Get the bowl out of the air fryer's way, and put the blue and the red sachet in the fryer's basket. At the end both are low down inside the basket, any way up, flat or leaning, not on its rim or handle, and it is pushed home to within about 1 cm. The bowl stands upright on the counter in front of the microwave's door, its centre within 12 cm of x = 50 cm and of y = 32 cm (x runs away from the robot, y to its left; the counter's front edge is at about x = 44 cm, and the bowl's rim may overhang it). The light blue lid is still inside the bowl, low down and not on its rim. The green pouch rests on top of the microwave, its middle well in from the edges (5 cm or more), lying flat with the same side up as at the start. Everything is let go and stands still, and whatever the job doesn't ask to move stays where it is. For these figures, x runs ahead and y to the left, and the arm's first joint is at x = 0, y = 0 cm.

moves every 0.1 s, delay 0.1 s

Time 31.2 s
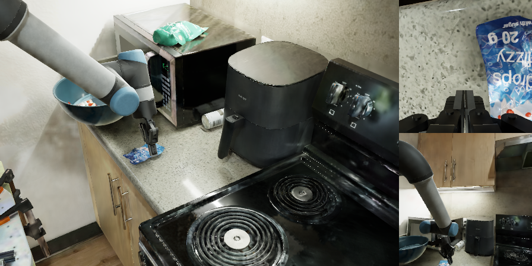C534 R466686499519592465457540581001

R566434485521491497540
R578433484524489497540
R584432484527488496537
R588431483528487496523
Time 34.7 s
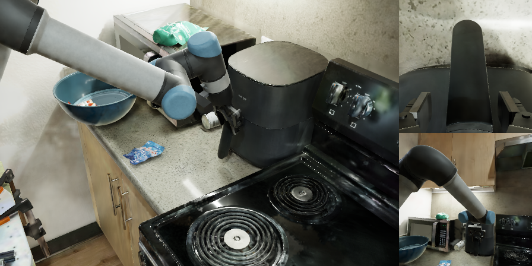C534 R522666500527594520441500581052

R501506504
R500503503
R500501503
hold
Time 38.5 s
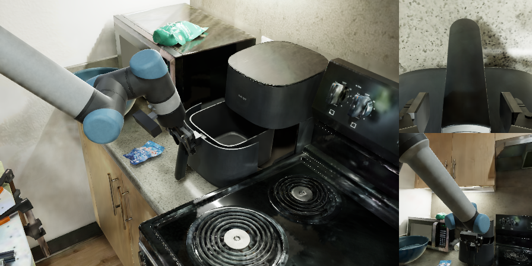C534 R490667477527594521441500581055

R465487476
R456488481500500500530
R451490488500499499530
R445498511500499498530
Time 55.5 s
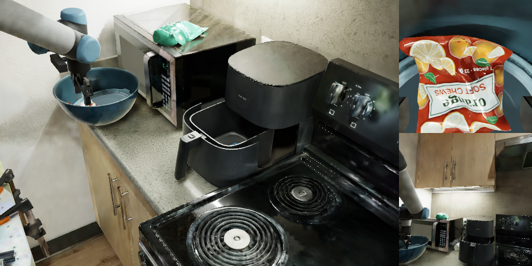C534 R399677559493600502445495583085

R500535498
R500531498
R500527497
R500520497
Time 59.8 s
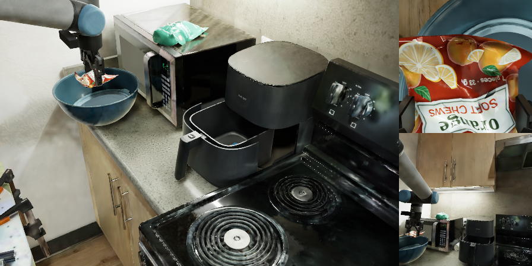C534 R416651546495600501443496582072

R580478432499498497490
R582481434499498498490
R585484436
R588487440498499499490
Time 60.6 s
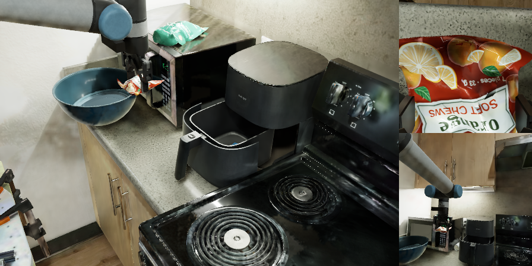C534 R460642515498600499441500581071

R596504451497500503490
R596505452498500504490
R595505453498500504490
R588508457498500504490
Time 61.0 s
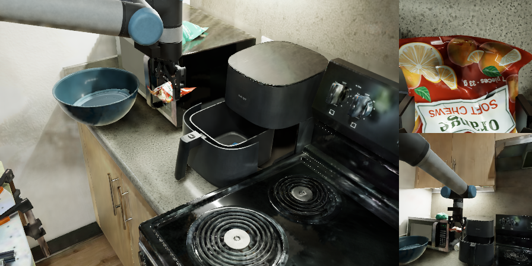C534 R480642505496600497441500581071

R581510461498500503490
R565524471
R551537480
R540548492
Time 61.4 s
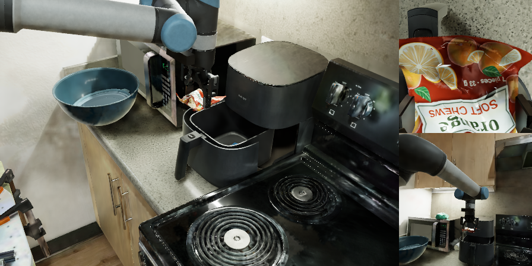C534 R500644496494600496441500581071

R532555502
R531555510
R531552516
R529551518501500499490
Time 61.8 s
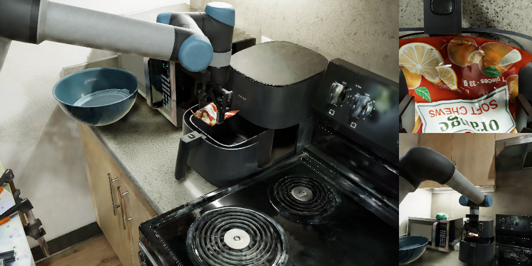C534 R508656496493600495441500581071

R527551519502500497490
R521553516504500494490
R516555513506500492490
R511555509507500491490
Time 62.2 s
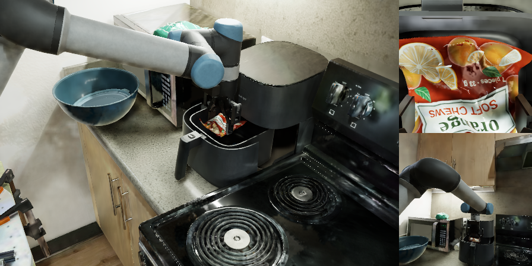C534 R516669500497600497441500581071

R507554507508500490490
R504545504507500492490
R503537502506500494490
R501526501504500496490
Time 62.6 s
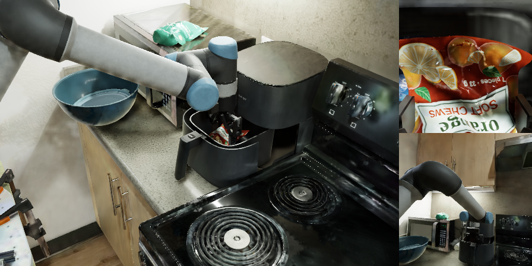C534 R518680502505600504441500580071

R500518500
R499512499501501499514
R499508498500501500514
R499506498500501501514
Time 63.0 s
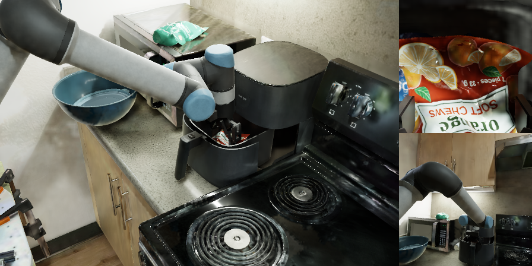C534 R518682503507600505441500580071

R499505498500500501514
R499503498500500501510
R499502499
hold
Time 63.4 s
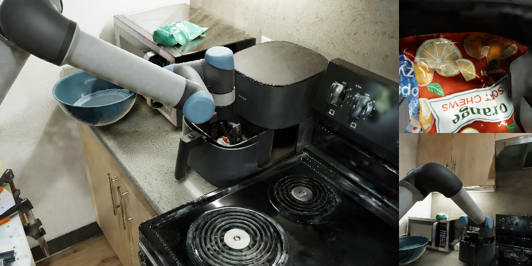C534 R518684502507600505441500581085

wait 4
R499493499
R497487498499500501500
R493470495498500502500
R489454492497500503500
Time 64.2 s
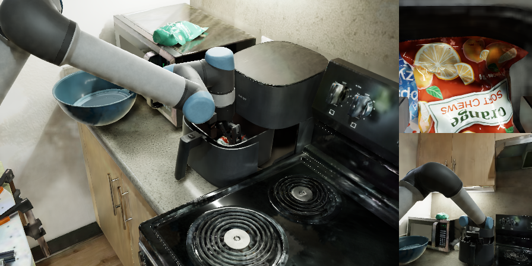C534 R517683502505600505441499581085

R487433490497500503500
R487418489497500502500
R485412487499500500500
R484409486
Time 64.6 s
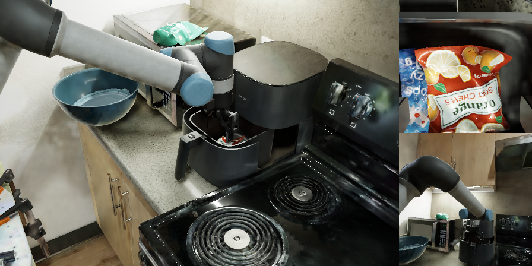C534 R513668500502600502441499581085

R476423477503500495477
R468437470506500491477
R456457458509500487477
R446474450512500483490
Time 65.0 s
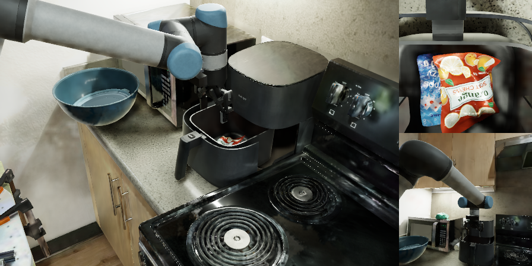C534 R507651494506600505441499581071

R444487448513500482491
R444494448512500482500
R454507458510500485500
R463517466508501487500
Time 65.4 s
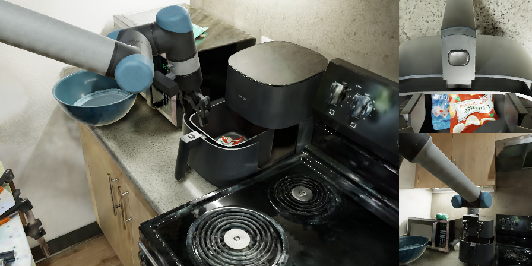C534 R494648481520597516441499580062

R477533479506501491500
R488544489504500494500
R497548496502500497500
R502549501
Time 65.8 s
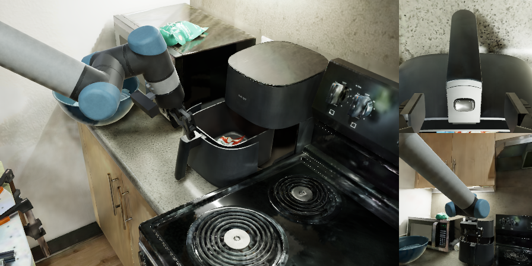C534 R489657476527594520441499581062

R504541502
R504533503
R503522502
R501513502
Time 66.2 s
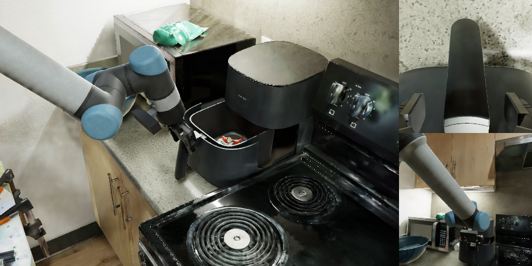C534 R490666477527594520441499581062

R500507502
R500503502
R500501502
hold
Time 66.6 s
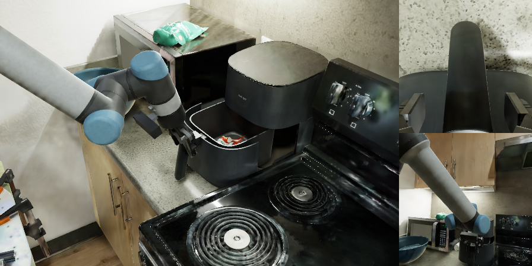C534 R490668477527594520441499581062

hold
hold
R500499501500500500460
R500499500500500500460
R500499500500500500460
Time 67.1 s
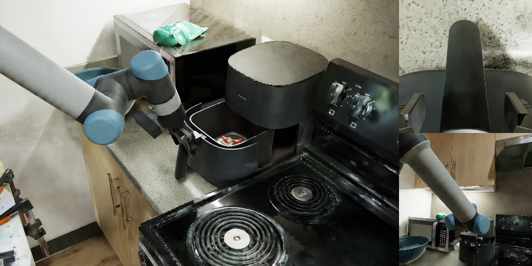C534 R490668477527594520441500581062

hold
R500499499500500500460
R500499499500500500467
R501496500500500500469
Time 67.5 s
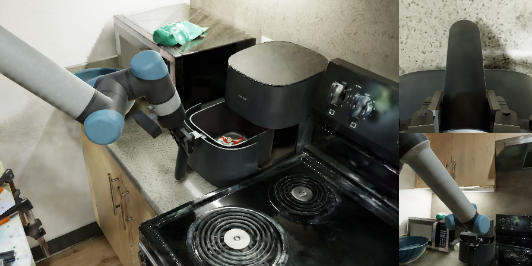C534 R490668477527594520441500581031

R502494501500500500469
R509494506500500500469
R516494511
R528495519
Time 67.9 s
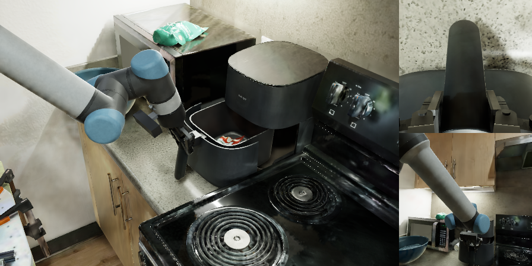C534 R491668478526594520441499581031

R537496526
R545497532
R550498536
R553498538
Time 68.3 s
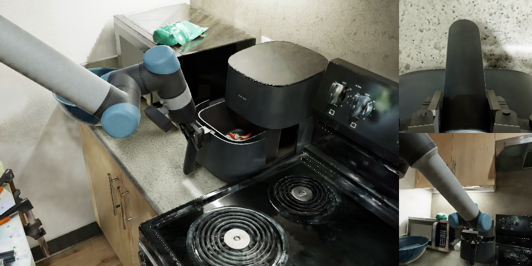C534 R499667484526594520441499581031

R554498539
R552498538
R550498536
R542499531
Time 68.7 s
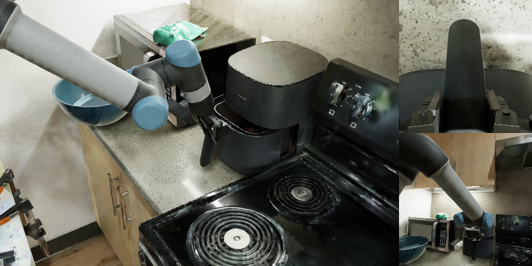C534 R511667493526594520441499581031

R535499526
R527499520
R522499516
R515499511
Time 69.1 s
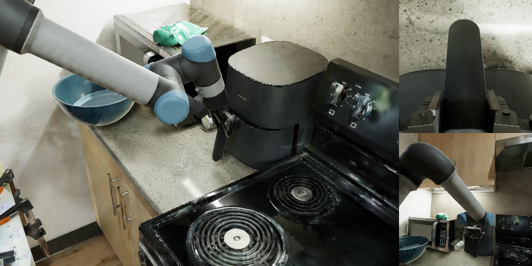C534 R519667498526594520441499581031

R510499507
R506499505
R504499503
R503498502500500499529
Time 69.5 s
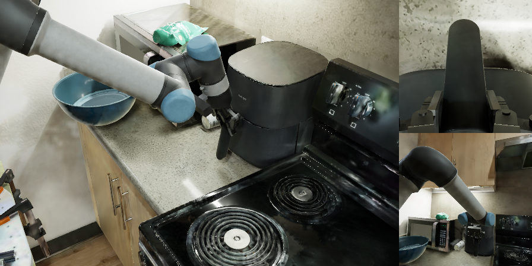C534 R521667500526594520441499581031

R502498502500500499529
R502498501500500499529
R501498501500500499529
R501498500500500499523
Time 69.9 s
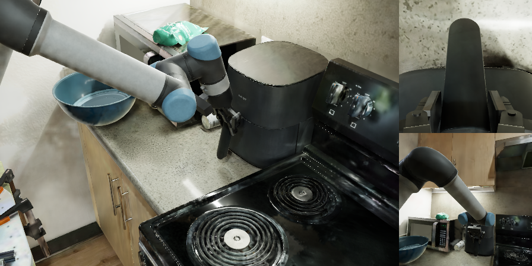C534 R522667500527594520441500581052

R500499499500500500508
hold
hold
R495496496500500500525
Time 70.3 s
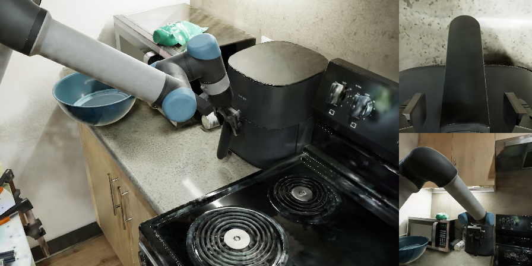C534 R522667500528594520441500581060

R491491493500500500525
R478478483500500500525
R466466474500500501525
R455455466500500501512
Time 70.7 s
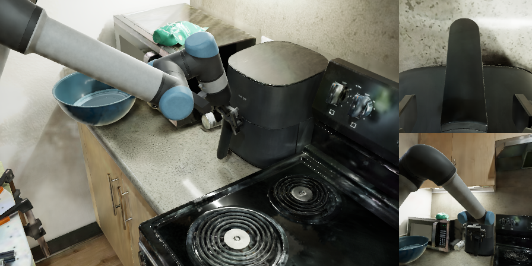C534 R520664499528594520441500581079

R448448461
R450450463
R453455466
R463465473
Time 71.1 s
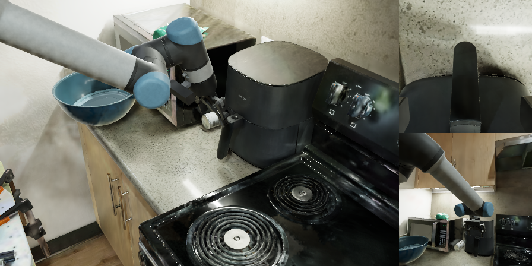C534 R508651490527594520441500581085

R471475479
R481485486
R488492491
R493497494
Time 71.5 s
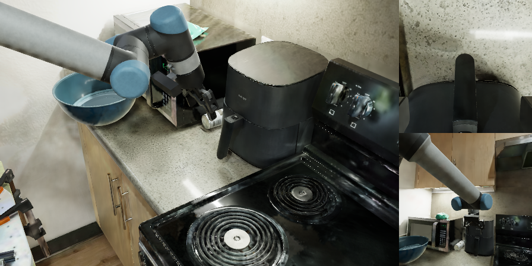C534 R501644486528594520441500581085

R496499496
R498501497
hold
hold
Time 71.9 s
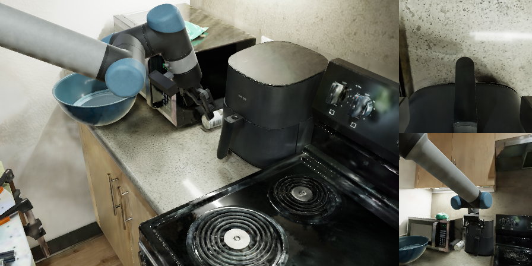C534 R500644484527594520441500581085

hold
hold
hold
hold
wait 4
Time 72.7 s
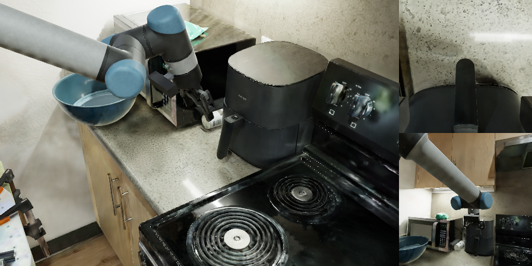C534 R500645484527594520441500581085

hold
hold
hold
hold
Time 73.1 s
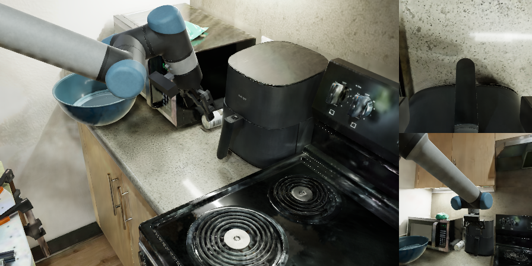C534 R500644484527594520441500581085

hold
hold
hold
hold
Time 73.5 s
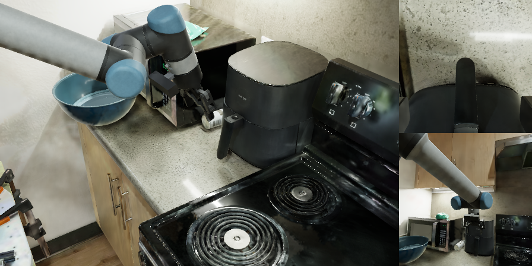C534 R500644484527594520441500581085

hold
hold
hold
hold
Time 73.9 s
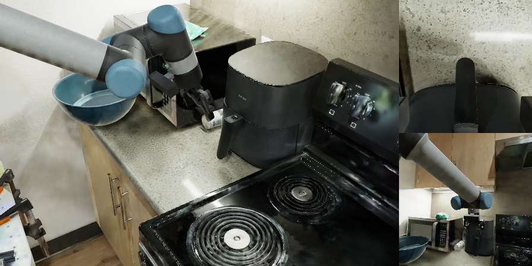C534 R500644485527594520441500581085

done
